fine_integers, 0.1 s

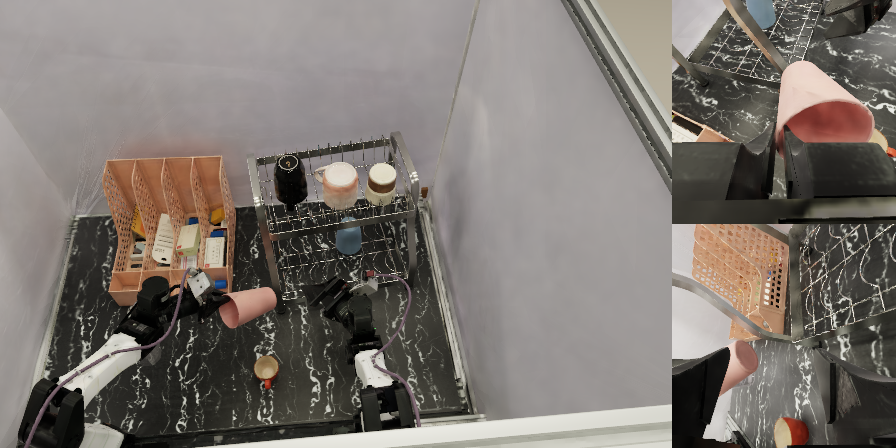R 339 -191 169, 89 41 -21, 4 -53 -85, 88. L 324 40 210, 44 -86 -26, -90 -43 -8, 5. Camera -320 -183 1419, 57 -5 -82, -8 -100 0
33867,-19066,16905,-18537,5895,-11593,8804,32365,3979,20989,17500,-11808,14132,523

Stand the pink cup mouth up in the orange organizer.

37545,-21675,17205,-19214,3337,-13973,8856,31358,6633,19769,19339,-13404,11631,0
